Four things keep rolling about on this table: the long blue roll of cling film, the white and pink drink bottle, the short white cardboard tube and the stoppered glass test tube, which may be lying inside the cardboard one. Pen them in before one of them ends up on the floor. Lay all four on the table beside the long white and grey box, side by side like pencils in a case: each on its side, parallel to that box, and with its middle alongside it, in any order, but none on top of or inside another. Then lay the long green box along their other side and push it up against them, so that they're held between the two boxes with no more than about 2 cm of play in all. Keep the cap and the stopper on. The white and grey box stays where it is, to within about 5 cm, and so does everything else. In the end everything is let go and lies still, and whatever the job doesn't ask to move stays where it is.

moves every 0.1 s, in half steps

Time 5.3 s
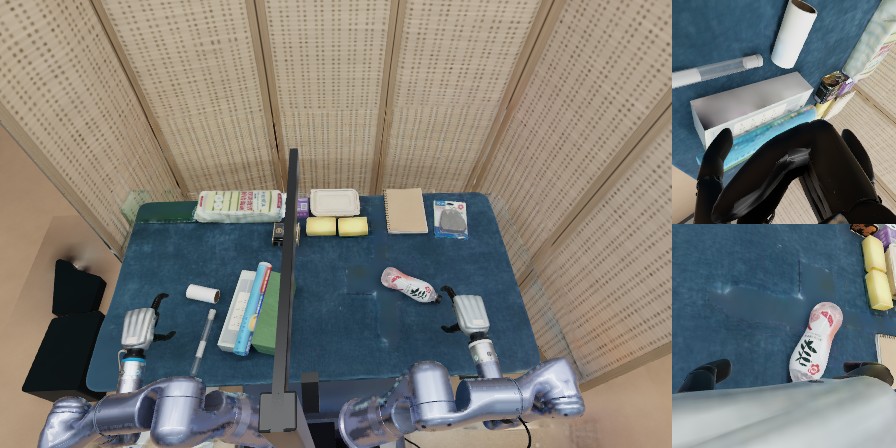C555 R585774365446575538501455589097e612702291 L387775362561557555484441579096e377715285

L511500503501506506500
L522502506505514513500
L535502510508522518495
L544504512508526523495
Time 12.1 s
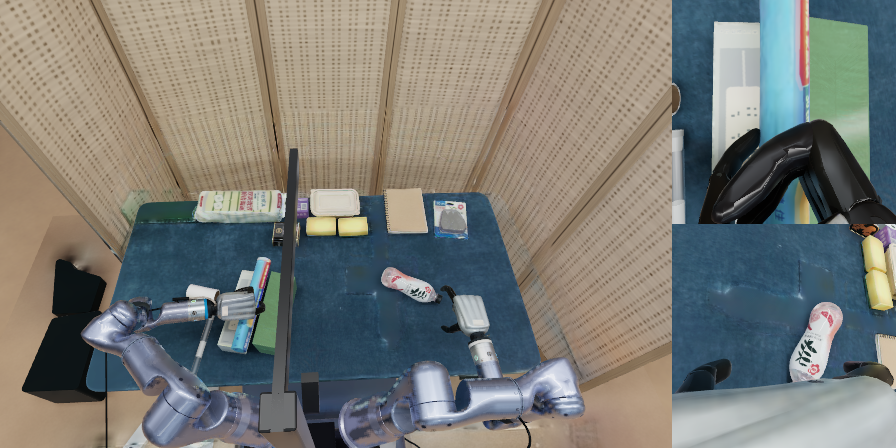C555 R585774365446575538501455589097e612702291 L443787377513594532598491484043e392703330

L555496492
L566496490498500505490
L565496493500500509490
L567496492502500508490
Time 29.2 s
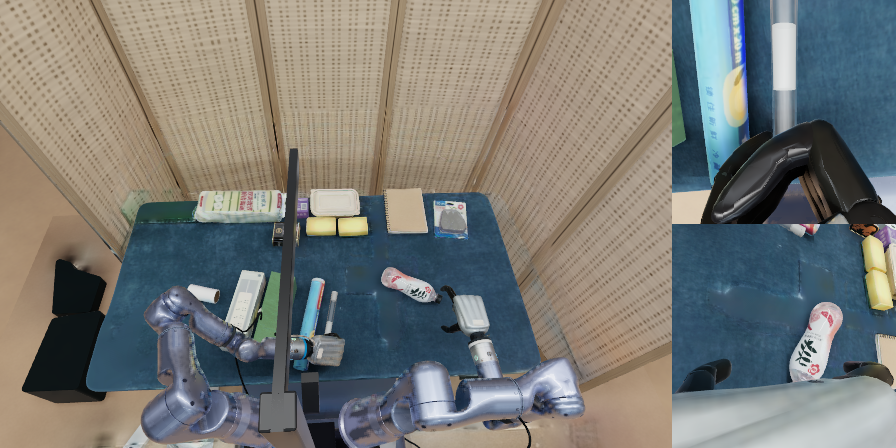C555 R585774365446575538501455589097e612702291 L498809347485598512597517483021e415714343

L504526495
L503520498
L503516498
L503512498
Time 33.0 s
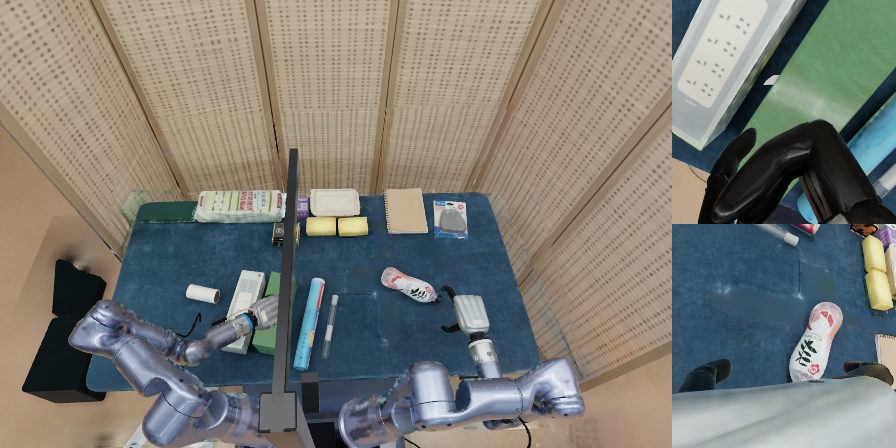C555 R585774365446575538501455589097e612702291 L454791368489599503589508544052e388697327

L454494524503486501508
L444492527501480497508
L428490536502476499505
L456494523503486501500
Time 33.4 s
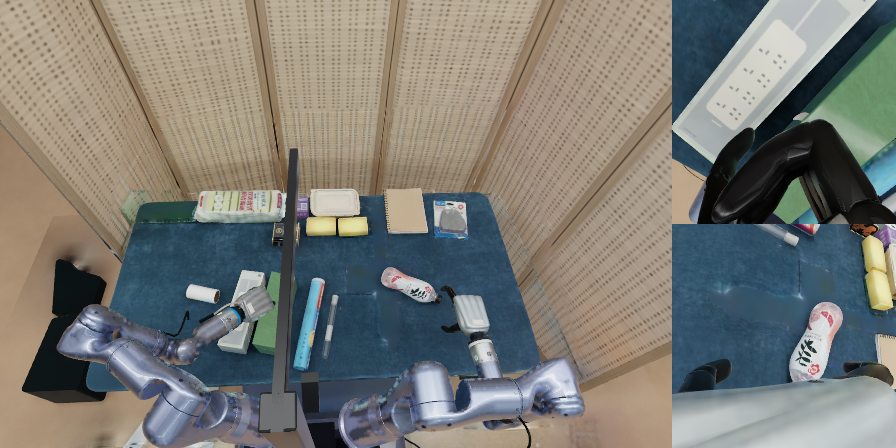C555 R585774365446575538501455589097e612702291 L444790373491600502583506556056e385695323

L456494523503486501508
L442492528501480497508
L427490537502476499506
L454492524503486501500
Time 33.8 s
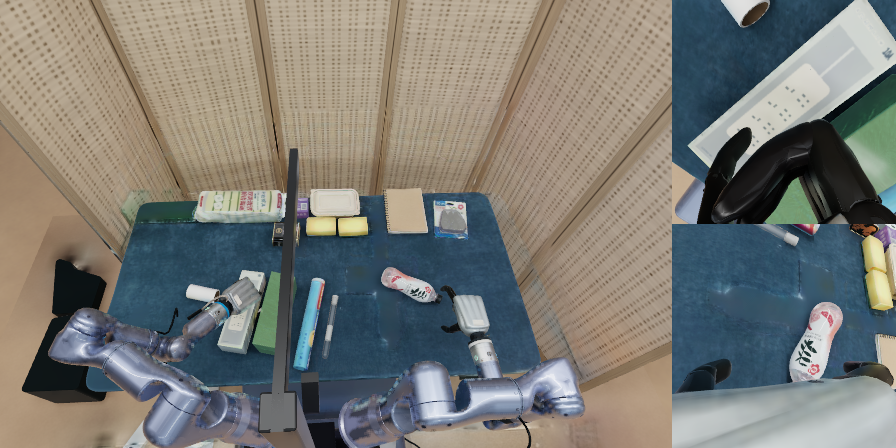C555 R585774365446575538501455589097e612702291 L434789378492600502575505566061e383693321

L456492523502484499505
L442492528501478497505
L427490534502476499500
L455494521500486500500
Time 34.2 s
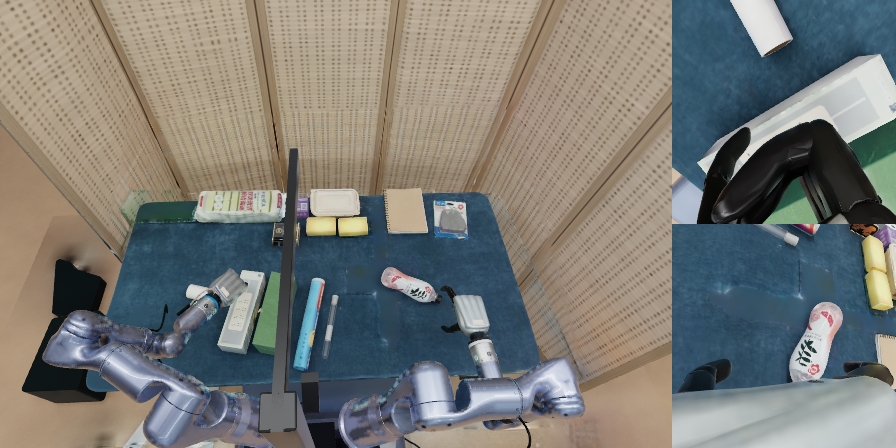C555 R585774365446575538501455589097e612702291 L423788383494600501566503575063e382691319

L455494521500486500500
L444494527501480497500
L429492533502474499500
L456494520500484500500
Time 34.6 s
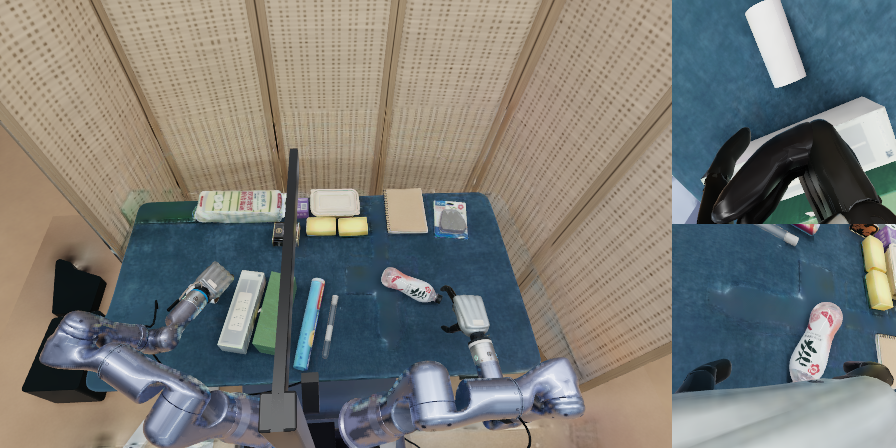C555 R585774365446575538501455589097e612702291 L413787388495600500555502584063e381690318

L456502520502486499500
L445508529501480497500
L433514531501476497500
L464508518499486498500
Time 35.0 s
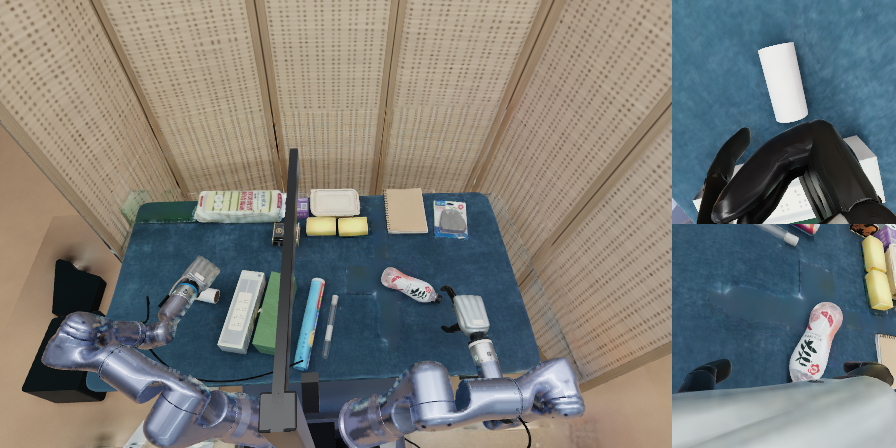C555 R585774365446575538501455589097e612702291 L402788393497600500543501590063e381692318

L476526511499486498500
L476540514501482497500
L473542513501482497500
L478534510499486498500
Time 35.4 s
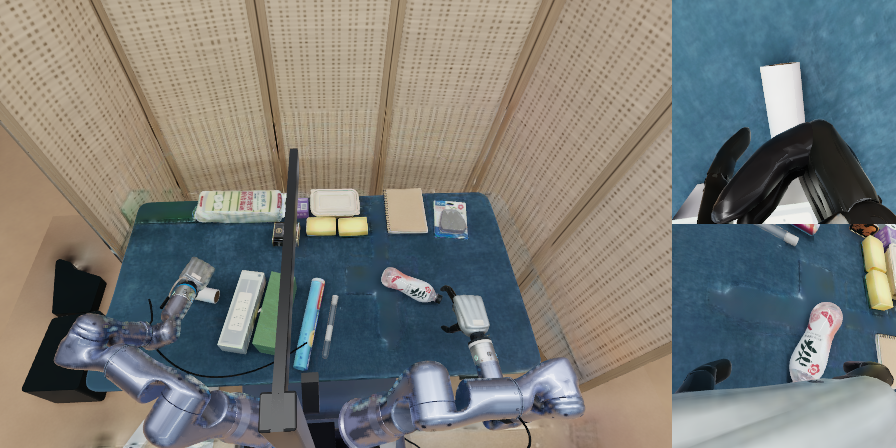C555 R585774365446575538501455589097e612702291 L397795396499600500532500595063e383698320

L487522505500492500500
L495518503500494500500
L497520502500492500500
L498520501502492499500
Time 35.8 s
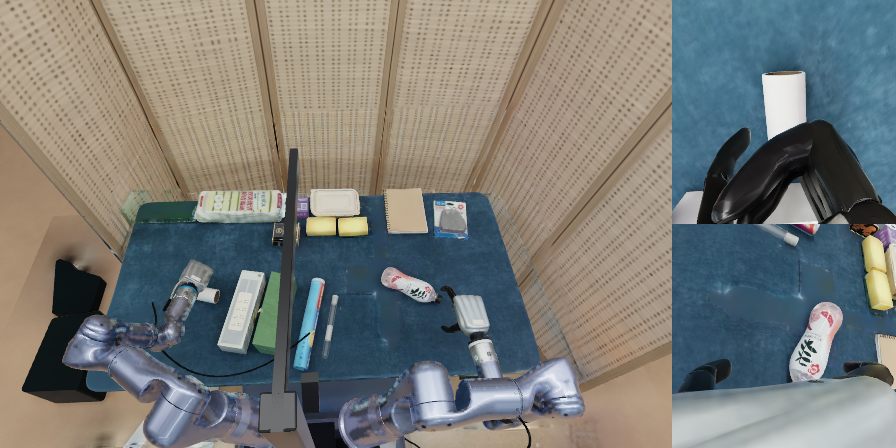C555 R585774365446575538501455589097e612702291 L396800396499600500527500596063e384702321

L501516502
L498514501499496498500
L497514502499494498500
L498514501
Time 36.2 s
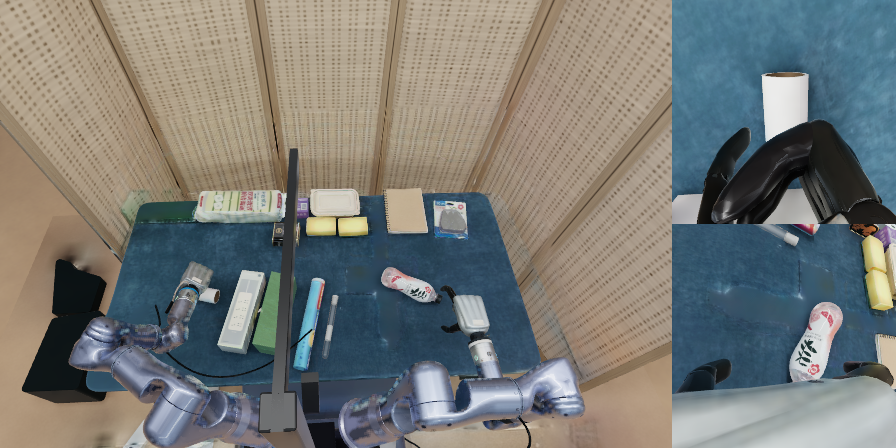C555 R585774365446575538501455589097e612702291 L396803396500600500524500597063e385705321

L499512503500496500500
L499506503
hold
L499498503
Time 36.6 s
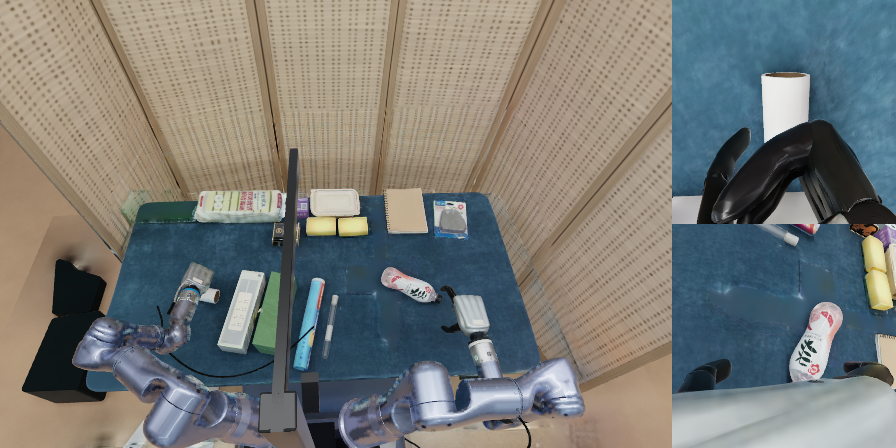C555 R585774365446575538501455589097e612702291 L396804396500600500522500598063e386707322

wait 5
L498512501
L498526501
L505538497
L504544495
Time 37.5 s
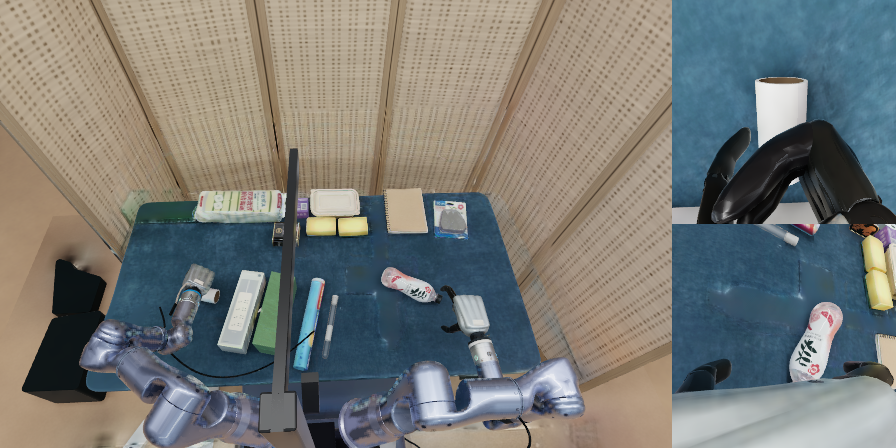C555 R585774365446575538501455589097e612702291 L395809397500600501522499598063e387711322

L504532495
L503522494
L500512496500500500460
L500506496500500500460
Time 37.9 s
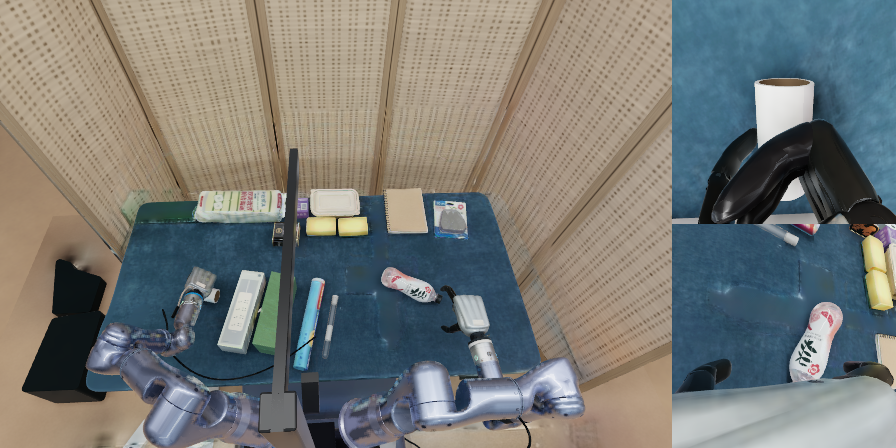C555 R585774365446575538501455589097e612702291 L395812397500600501522499598046e388715322

L501502497500500500460
L501502497500500500461
L501502497500500500461
L501502497500500500461
L499486498
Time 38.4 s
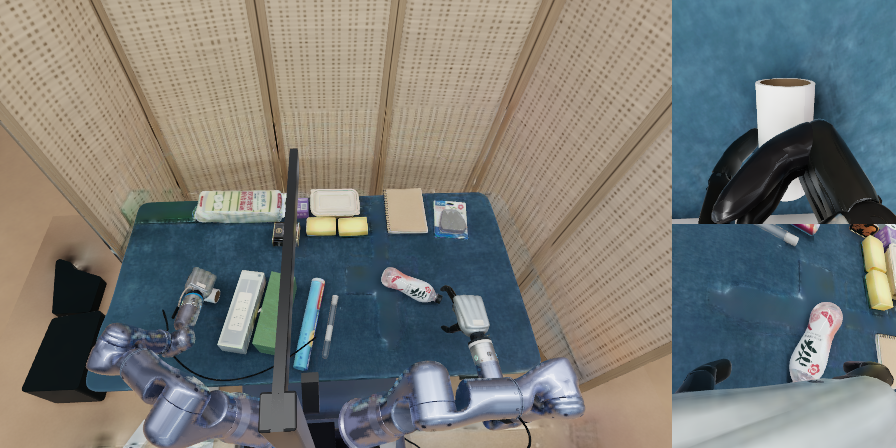C555 R585774365446575538501455589097e612702291 L396812396500600500522500597045e388714322

L501470497
L495456503
L497450506
L497466506
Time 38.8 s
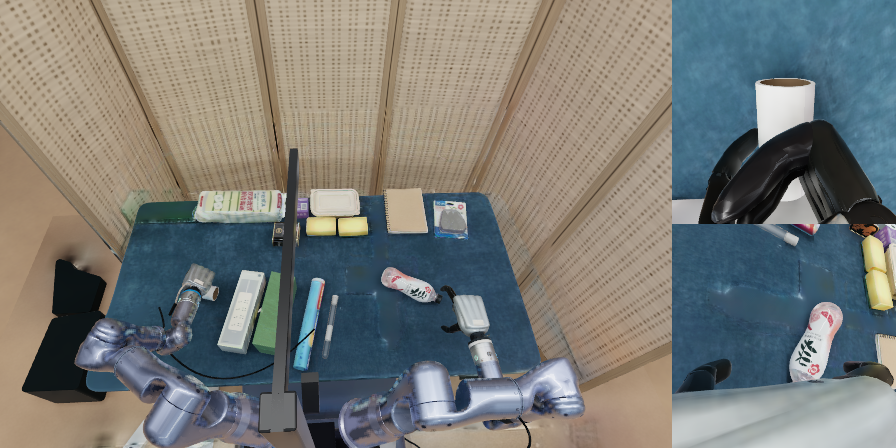C555 R585774365446575538501455589097e612702291 L396805396500600500522500597045e386708322

L496486505
hold
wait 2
L506472499498508501490
L512444498498518501490
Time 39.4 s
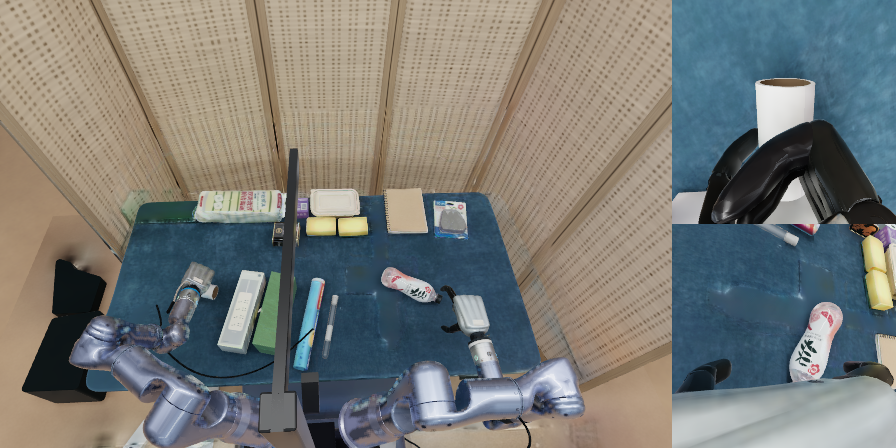C555 R585774365446575538501455589097e612702291 L397801396500600500526500597045e385703322

L538430494499526503490
L565430484498532505490
L575454483498530504490
L566476486500524504490
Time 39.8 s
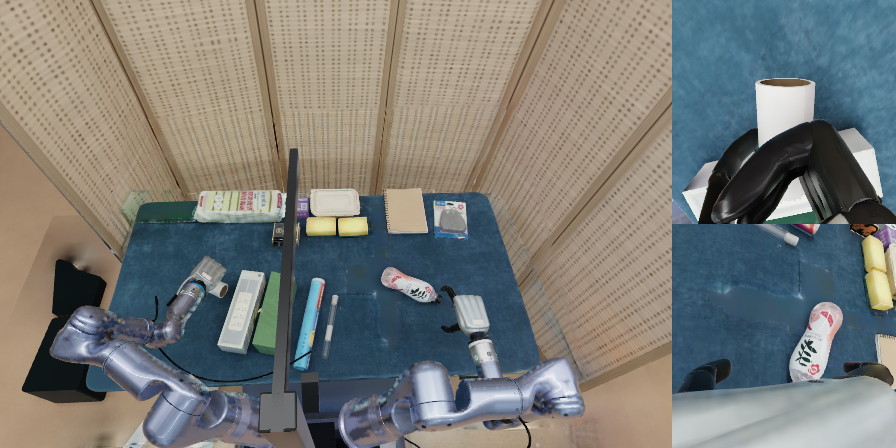C555 R585774365446575538501455589097e612702291 L409790393497600499545502589045e384692322

L568490482499522503490
L545492490498514501490
L542494492499514503490
L557496486499518503490
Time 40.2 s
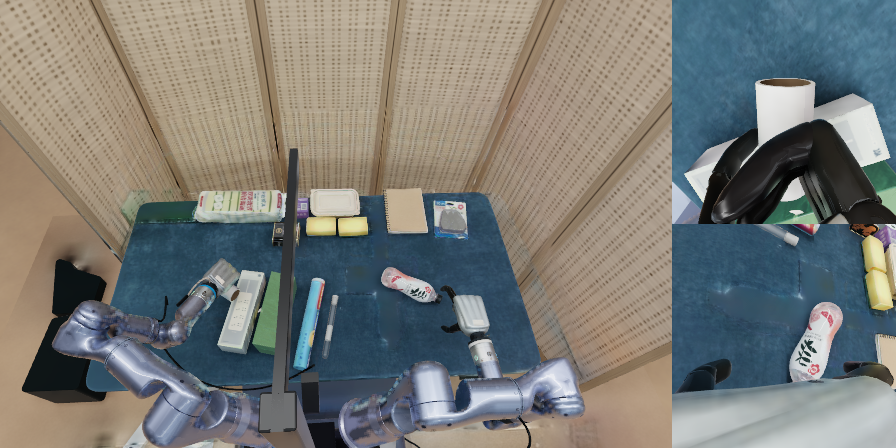C555 R585774365446575538501455589097e612702291 L420788390495600498556504583045e385690324

L572496482498522501490
L550498490500516500490
L549500488500514500490
L562500483498518501490
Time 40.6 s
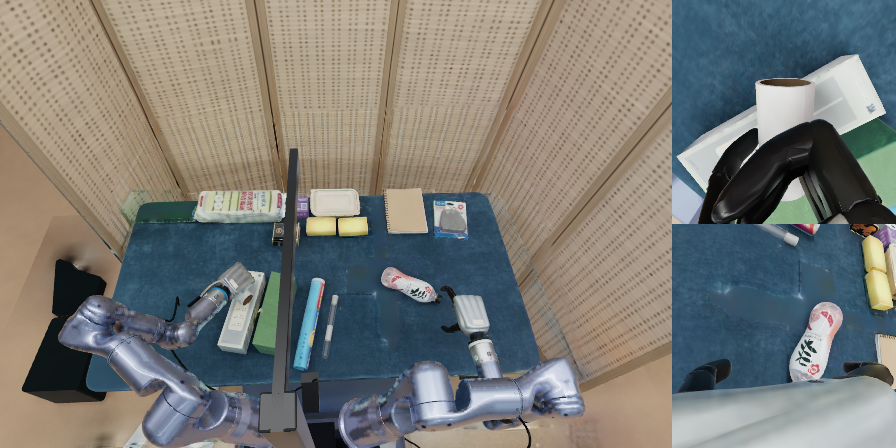C555 R585774365446575538501455589097e612702291 L431788387494600499565505575045e387690327

L576498480498522501490
L549498488498516501490
L549500488498514501490
L558498485499518503490
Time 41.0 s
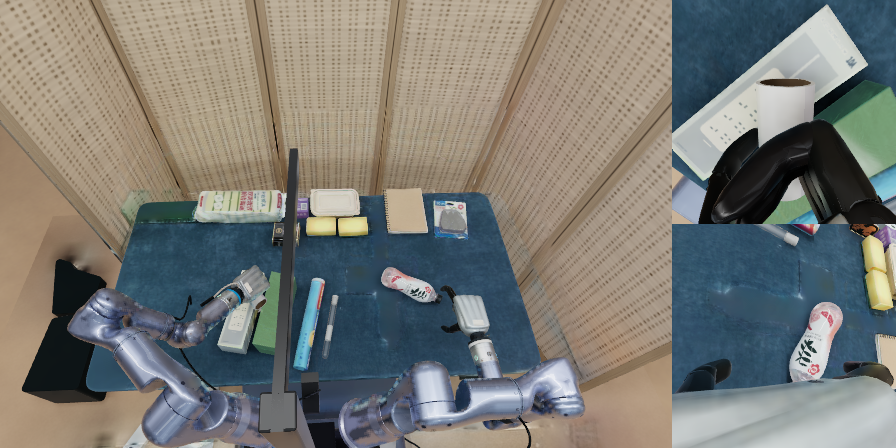C555 R585774365446575538501455589097e612702291 L443787384492600499574507567045e391690331

L576498480497522502490
L548500487498516501490
L549500486498516501490
L562500483498518501490
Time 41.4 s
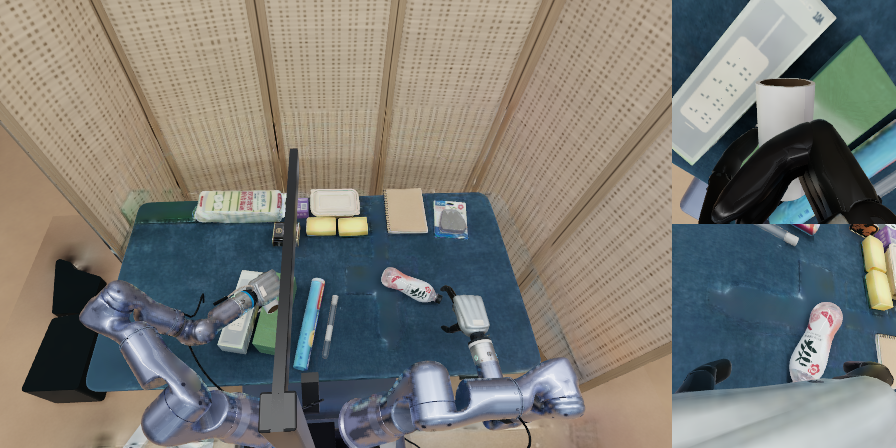C555 R585774365446575538501455589097e612702291 L454787381491600499582508557045e396690335

L578498479498522501490
L549500486498514501490
L548500484497516502490
L559500483497520502490
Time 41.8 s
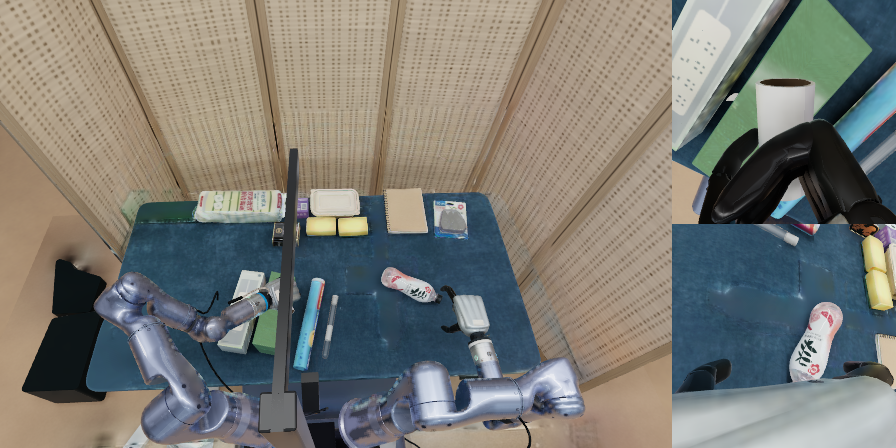C555 R585774365446575538501455589097e612702291 L466786378489599499588510546045e402689339

L574498481498522501490
L549498488498514501490
L549498488498516501490
L559500487499518503490
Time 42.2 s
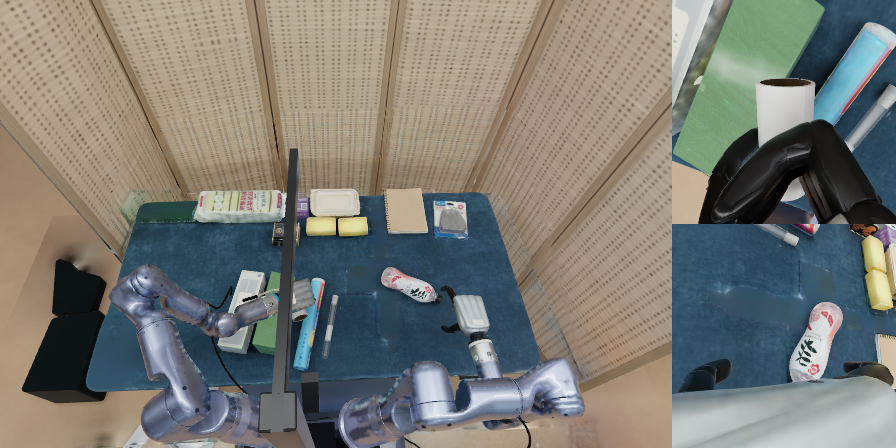C555 R585774365446575538501455589097e612702291 L477786375488599499593512534045e408688343

L576498480498522501490
L549500486498516501490
L548502487499516503490
L562504483499518503490
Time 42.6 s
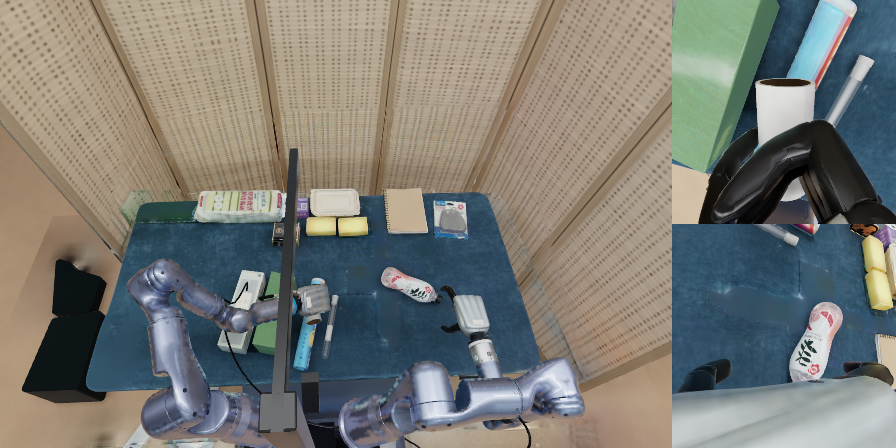C555 R585774365446575538501455589097e612702291 L489786373487599500597513522045e416688347

L575502478498522501490
L548502487498516501490
L543516487498516501490
L554530485499520503490
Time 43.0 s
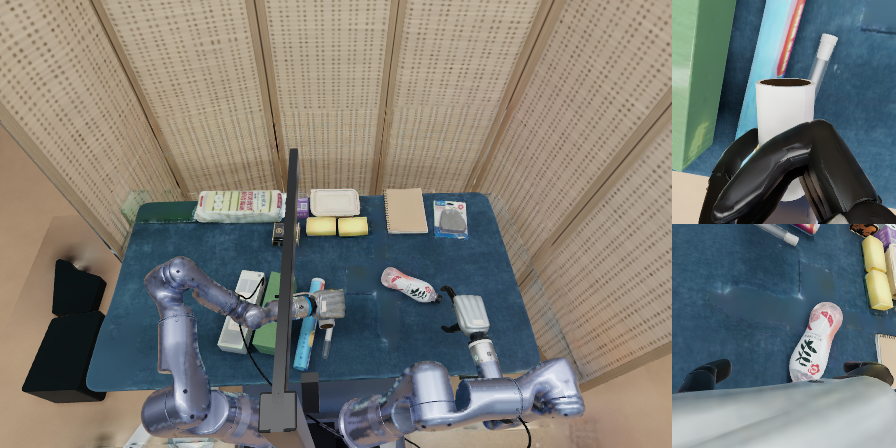C555 R585774365446575538501455589097e612702291 L500788370486599501598514510045e423689349

L565534477498524504490
L541520483498514501490
L528534489498514501490
L527556494498520501490
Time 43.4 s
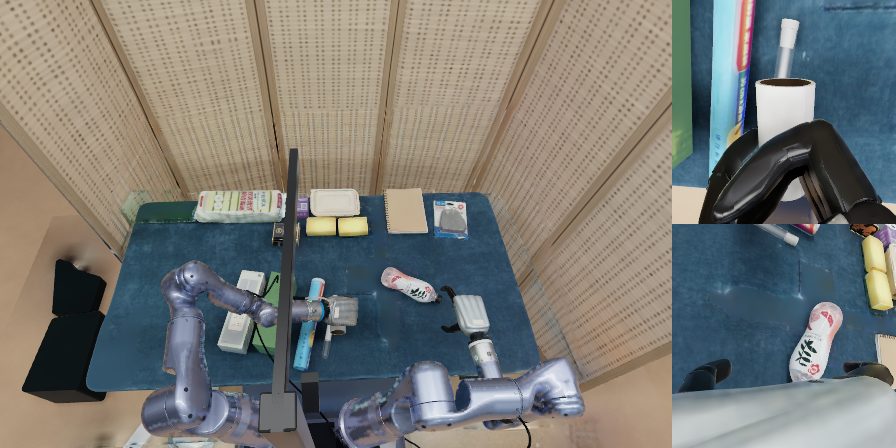C555 R585774365446575538501455589097e612702291 L509795368485599502599515497045e427697349

L523562487497522502490
L514546488498514504490
L508538493499510503490e480570477
L507534496500508500490
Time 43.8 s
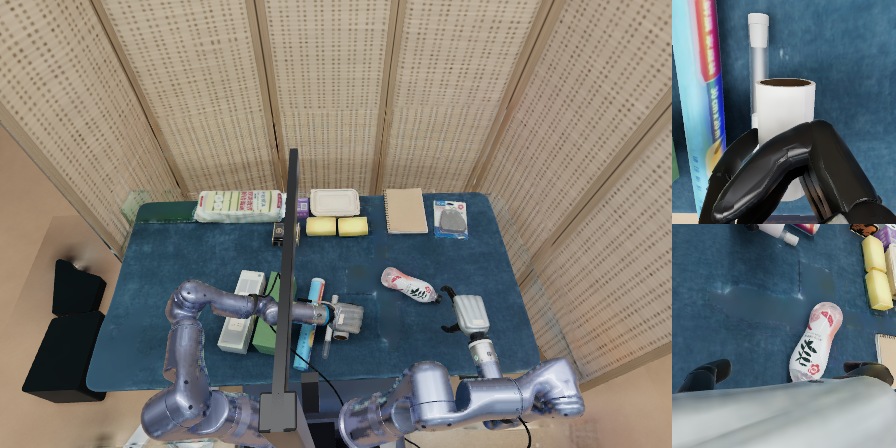C555 R585774365446575538501455589097e612702291 L512804367483598504598517487045e423713345

L500534491495504498490
L501526493
L502522495496502500490
L502518496
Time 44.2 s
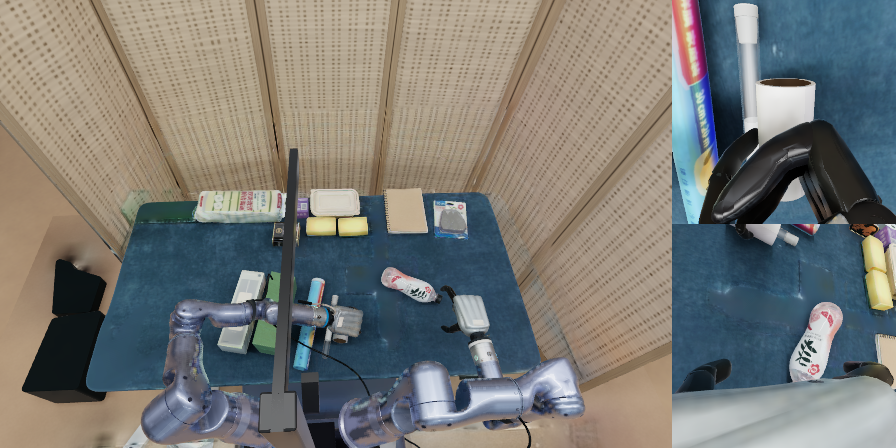C555 R585774365446575538501455589097e612702291 L512809367483599504597517484045e420725339

L502514496
L500514496
L501514497e502524483
L501516497
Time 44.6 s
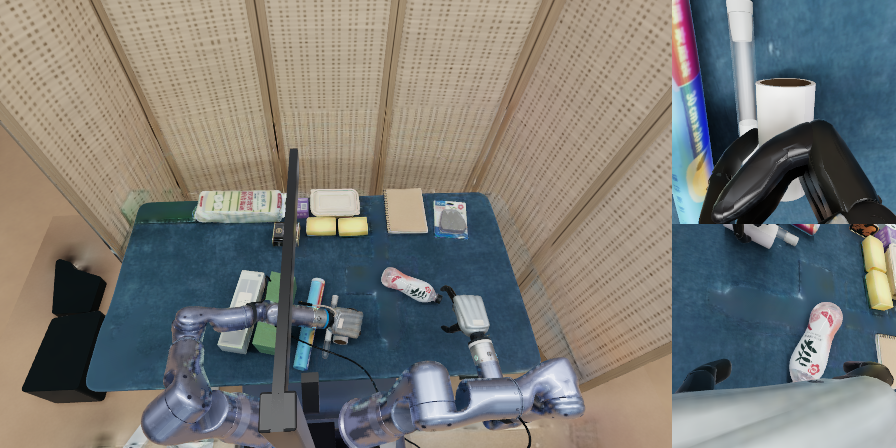C555 R585774365446575538501455589097e612702291 L512812367483599503597517483045e421729337

L501510497500502500521
L501504497498502501521
L499502498498500501515
L501500497500500500505
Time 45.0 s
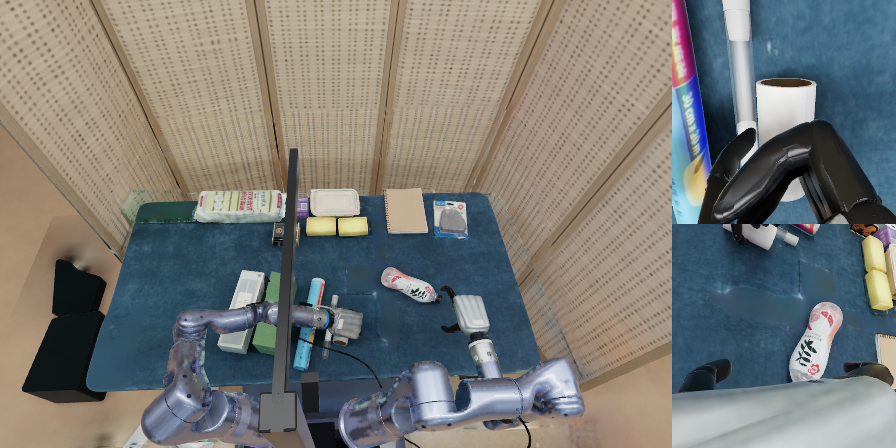C555 R585774365446575538501455589097e612702291 L512812366483598503597517483053e421730336

hold
hold
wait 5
L498478501
L494458501
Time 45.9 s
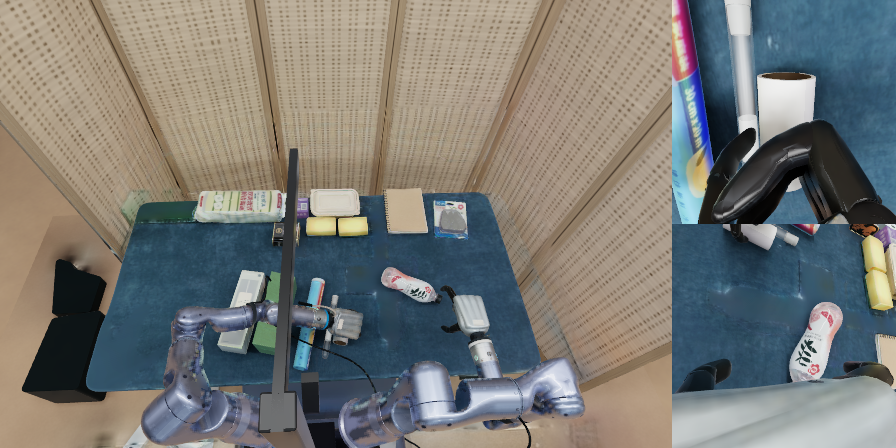C555 R585774365446575538501455589097e612702291 L512810366483599502597517483053e419728337

L466440513501500497512
L438432517500500496512
L426452519495496496518
L427472514494498494515
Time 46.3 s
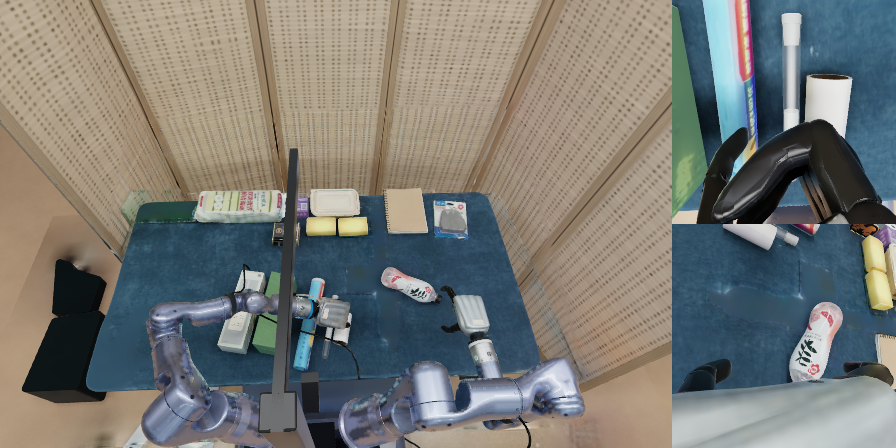C555 R585774365446575538501455589097e612702291 L500798369486599502597514482070e408722335

L432480506493498495508
L432482506493496495514
L431482512494498494514
L430486510493498495508
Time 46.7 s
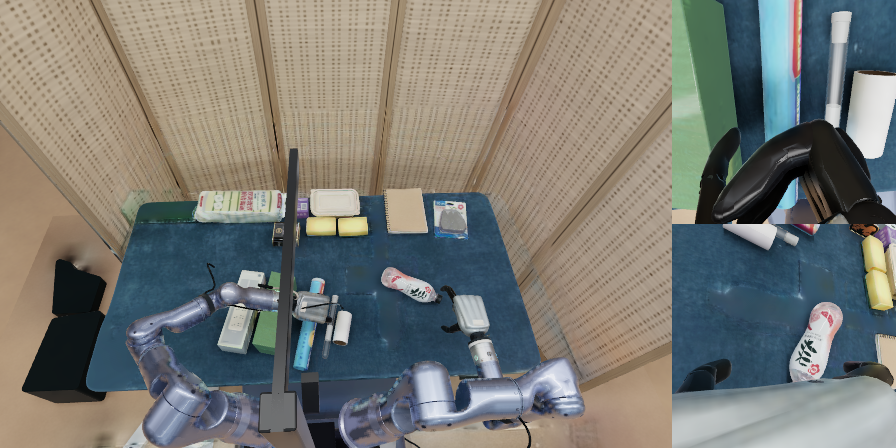C555 R585774365446575538501455589097e612702291 L487794371490599499598510482083e398723327

L432486509493498495509
L432488509494498494509
L430488510494498494506
L433494508494498494500
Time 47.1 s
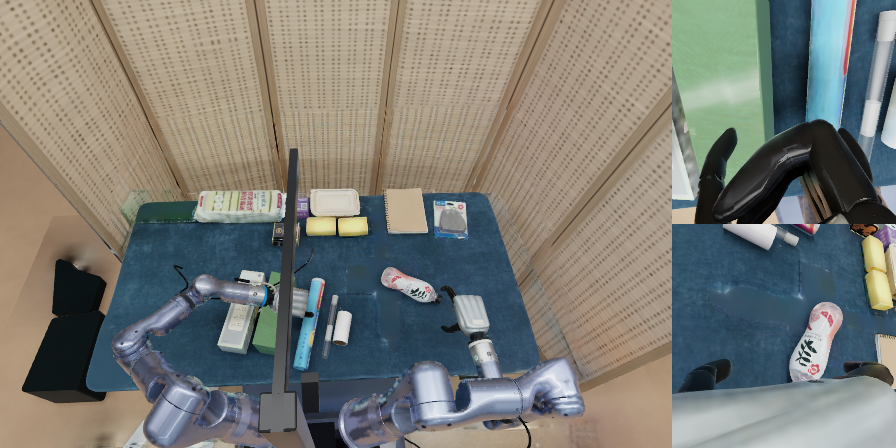C555 R585774365446575538501455589097e612702291 L472792374494600496598506483089e393723322

L442498508494498494500
L453500506494498494500
L464498505
L473498501
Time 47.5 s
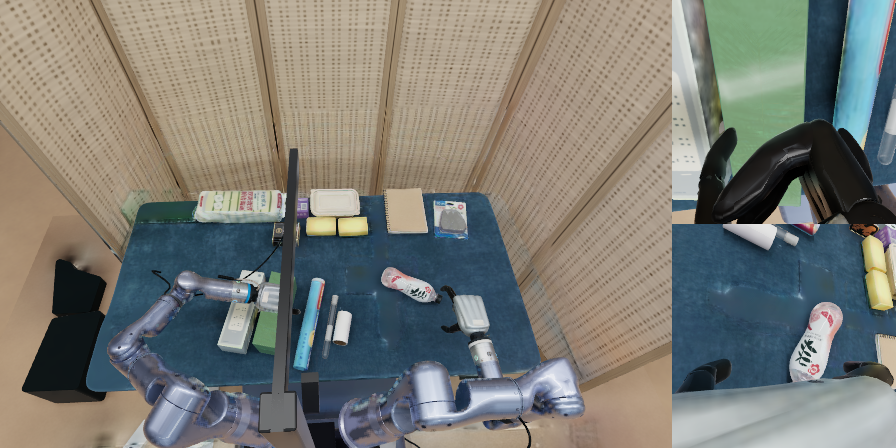C555 R585774365446575538501455589097e612702291 L463792375496600493599503483089e392723320

L480506502498500497500
L485510502
L493510499
L496508500
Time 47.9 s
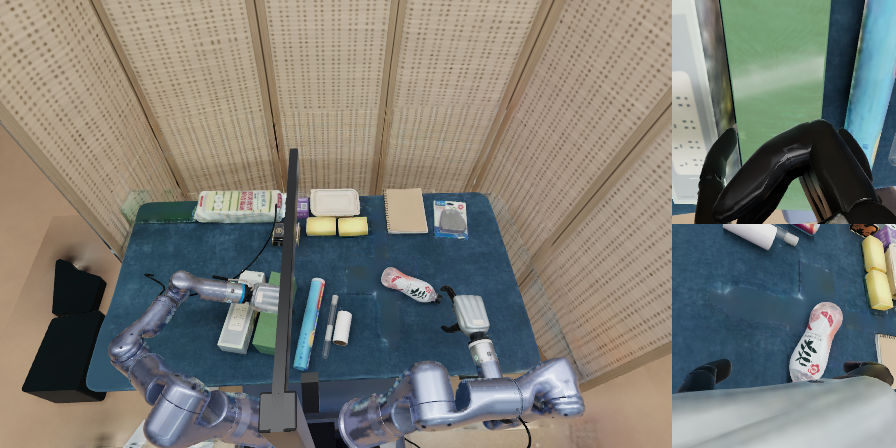C555 R585774365446575538501455589097e612702291 L460794376497600493599502484089e392724320

L494510501498500497500
L496510500
L497508499
hold
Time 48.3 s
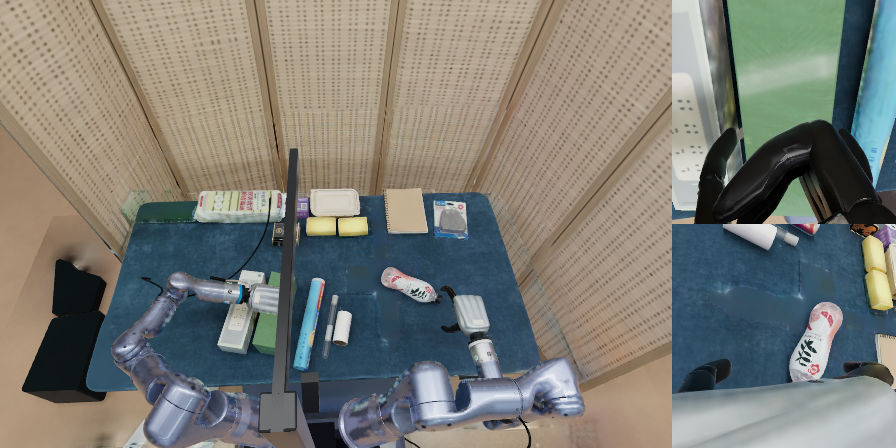C555 R585774365446575538501455589097e612702291 L458796376498600492599501484089e393725321

hold
hold
hold
hold
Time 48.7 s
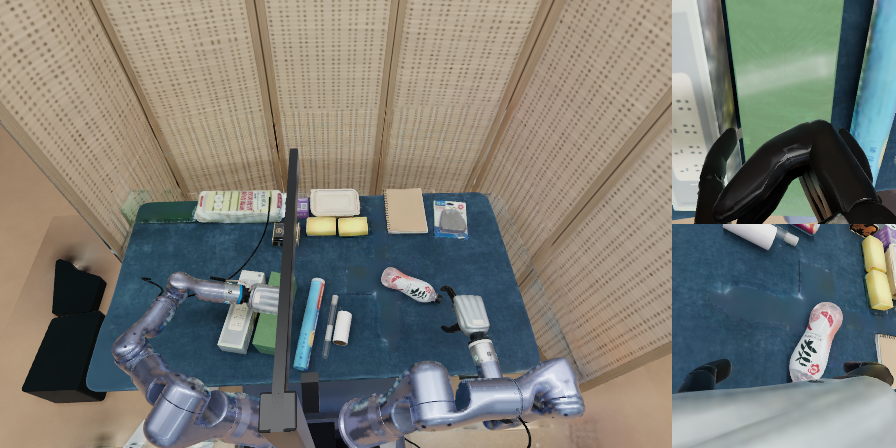C555 R585774365446575538501455589097e612702291 L458796376498600492599500484089e394725321

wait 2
L500512500
L500522500
L501516497
L501512497
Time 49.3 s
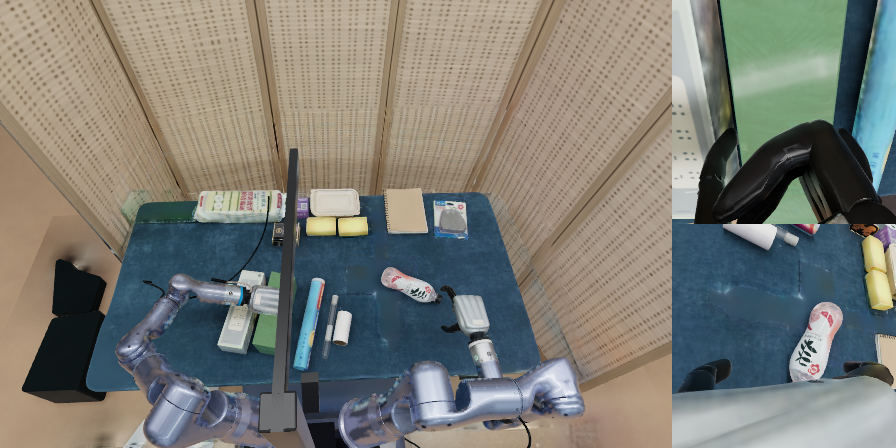C555 R585774365446575538501455589097e612702291 L458799376499600492599500484089e395727321

L499514498
L499516498
L499516498
L501512497
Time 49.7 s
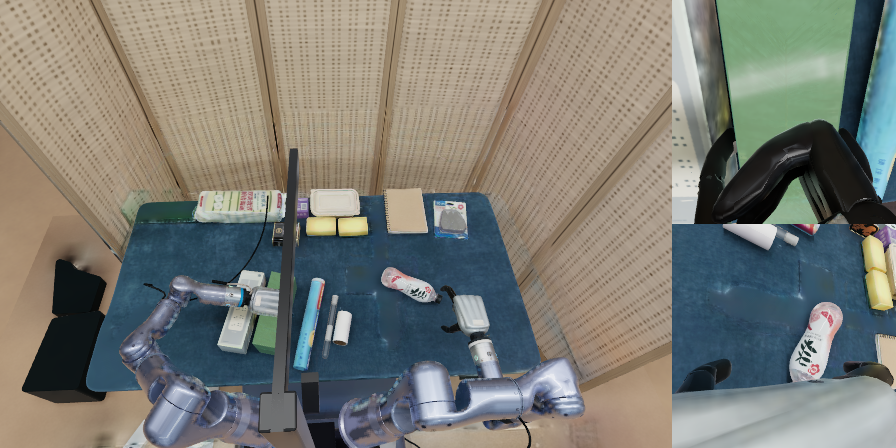C555 R585774365446575538501455589097e612702291 L458801376499600492599500484089e397728321

L501510497
L499512498
L499510498
L501506497
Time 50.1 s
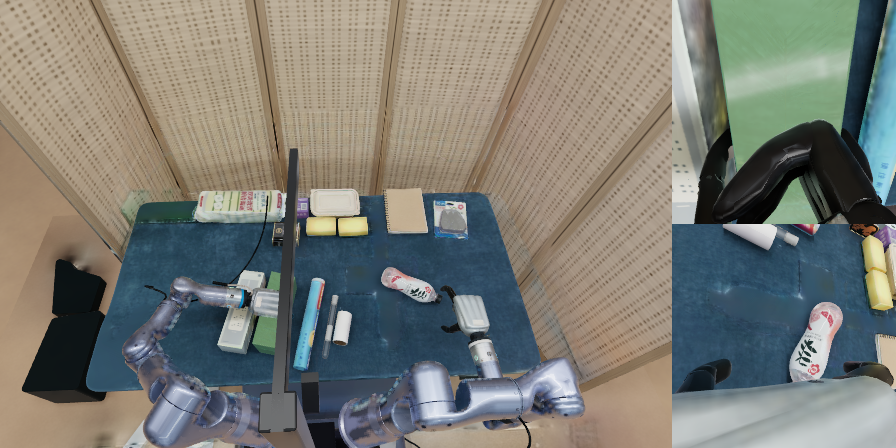C555 R585774365446575538501455589097e612702291 L458803376499600492599500484089e397729322

L499502498498500501460
L499502498498500501460
L499502498500500500460
L499502498500500500460
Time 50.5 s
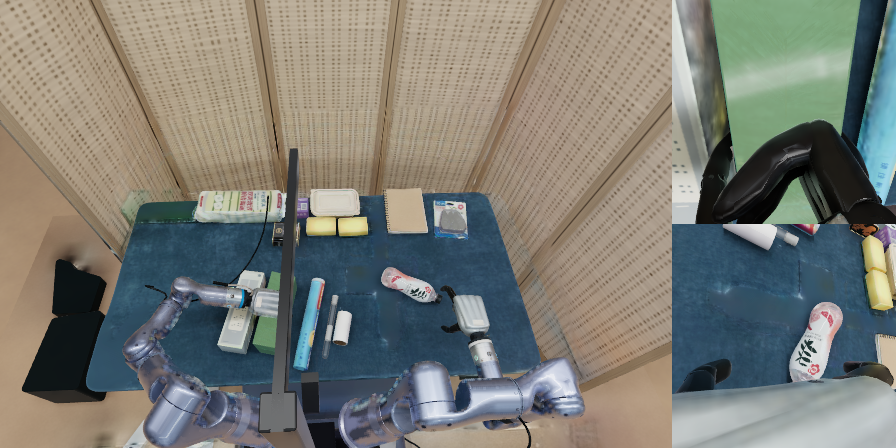C555 R585774365446575538501455589097e612702292 L458803376499600491599500484079e397729322

L499502498500500500460
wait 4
R495506515495506496500 L500482500
R486512528489512493500 L500462500
R478512538486514492500 L497438506
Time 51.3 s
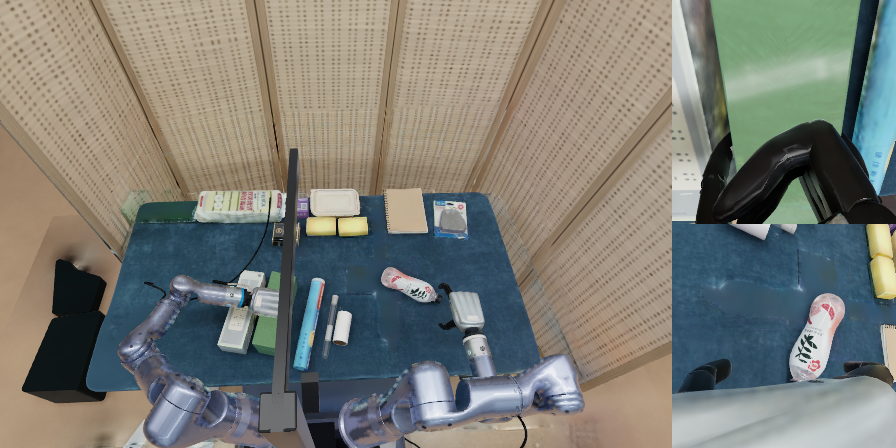C555 R584776369453580537503459591097e612702294 L459799375498600490599500483079e395726321

R479514540483514491500 L495426507
R478514538485514495500 L496426509
R477514541487516494500 L480432509501498502490
R475518542483516491500 L465434506502498503490
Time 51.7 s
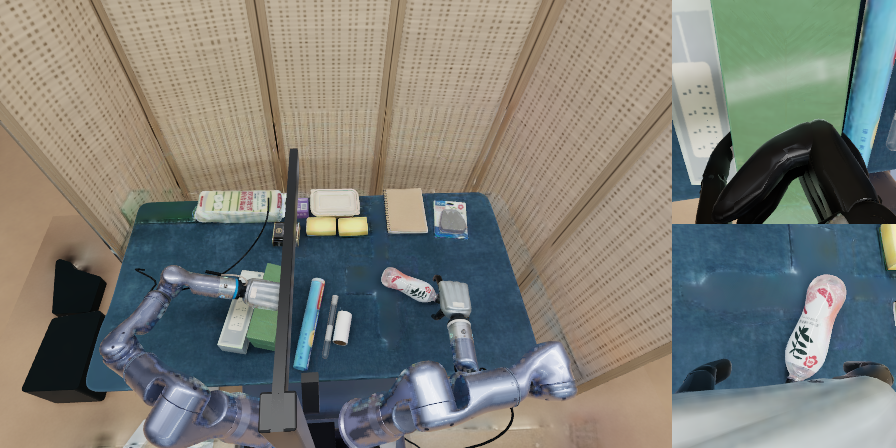C555 R581780377464588533511469595097e610703301 L456785375497599490599501484079e389719320

R473514538485514495500 L465440504503498505490
R475512537486514496500 L453460502503500505490
R476516539486516492500 L437476503504500507490
R474514540487516494500 L432484502502498508490
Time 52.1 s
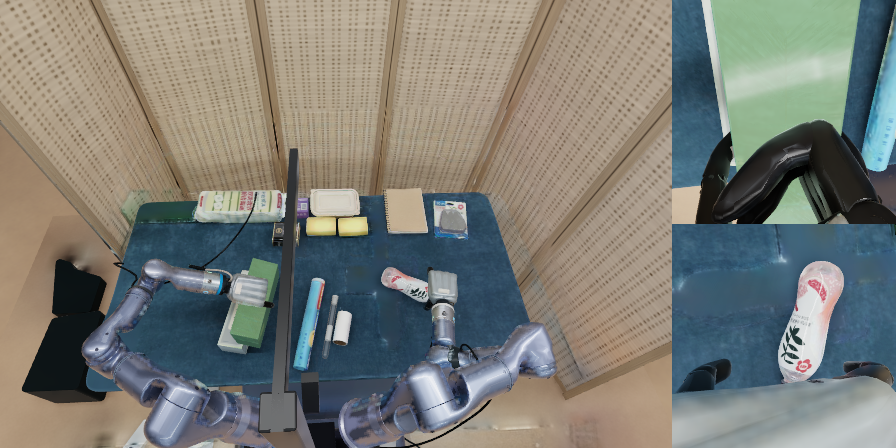C555 R577783384474593526519478596097e606707312 L445779375492599492598507484079e384713317

R473514538485516495500 L435486503501500506490
R476516539486516492500 L432490502501500506490
R477516541488514491500 L434492501503500505490
R478520538486514492500 L434492501503500505490
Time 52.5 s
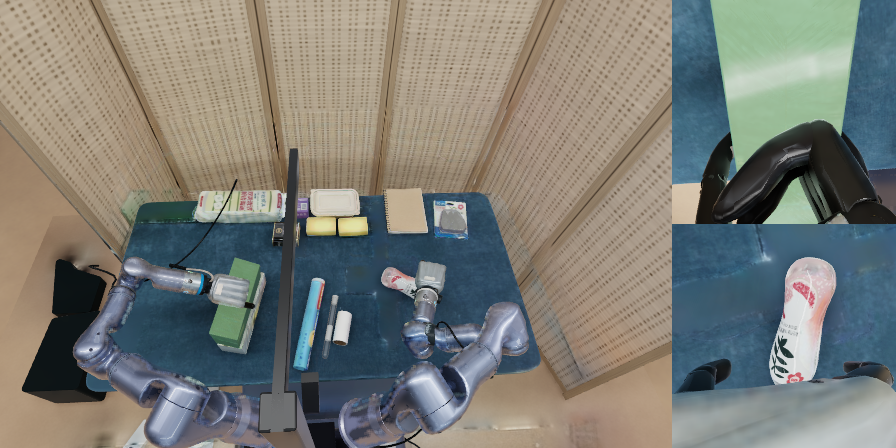C555 R573787392484597518528487595097e597711325 L430779374487599493598512484079e383709316

R478520538486516492500 L434492501501498506490
R479518535486514492500 L441490501501498506490
R485510522493508495500 L465492504
R489516520493510495500 L479492503
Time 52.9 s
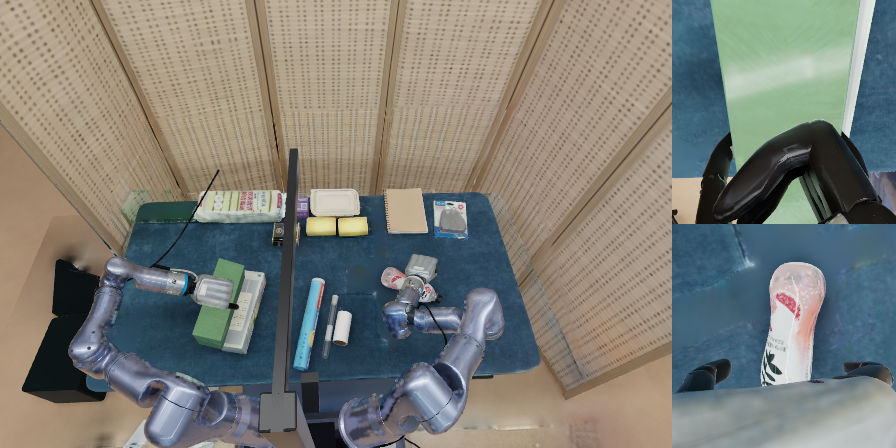C555 R570790398491599512536493593097e588714334 L420778374483598493598516485079e382707316

R491524521489512493500 L481492504503502501490
R482520522490510494500 L482492505
R485518518493508495500 L485492506501500502490
R491512512495506496500 L491492505
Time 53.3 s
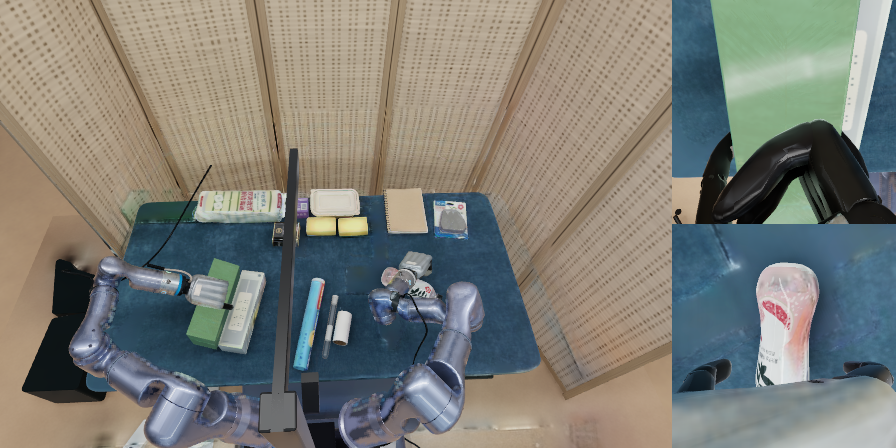C555 R568794402496600506542497591097e579716339 L416778374482598493597517484079e382707316

R495512507496506498500 L498492504
R496512505495506498500 L500494504
R495514503494504497500 L501494506
R496514505495504496500 L503494505
